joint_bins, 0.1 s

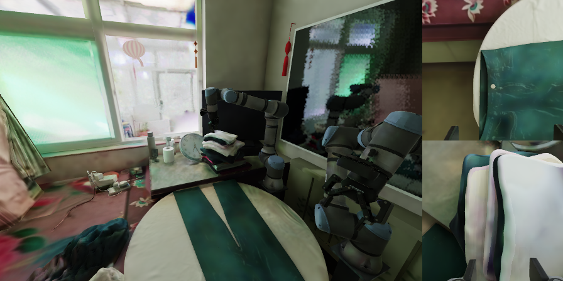R joints -103 -91 -74 -113 80 37, 396 -576 419, -17 -14 -97, -74 -64 22, 52. L joints -45 -52 -110 -86 71 41, 370 356 419, 48 0 -88, -1 -100 0, 88. Camera 840 580 792, -32 -88 -35, -94 34 0

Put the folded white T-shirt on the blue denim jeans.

128 129 124 131 128 128 152 128 128 128 128 128 128 255
